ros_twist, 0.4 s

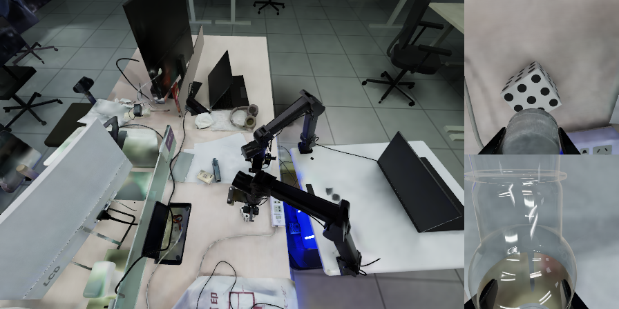R 295 -198 40, -4 -8 -100, 96 -28 -1, 54. L 372 62 126, 9 -6 -99, -22 -98 4, 41. Camera 469 355 945, -4 -56 -83, -100 6 0

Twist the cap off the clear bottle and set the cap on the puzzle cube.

right_twist: {linear: {x: -0.001, y: 0.000, z: 0.006}, angular: {x: 0.01, y: -0.01, z: 0.00}}
right_gripper: {position: 0.088}
left_twist: {linear: {x: 0.004, y: 0.000, z: -0.046}, angular: {x: 0.11, y: 0.18, z: 0.00}}
left_gripper: {position: 0.000}
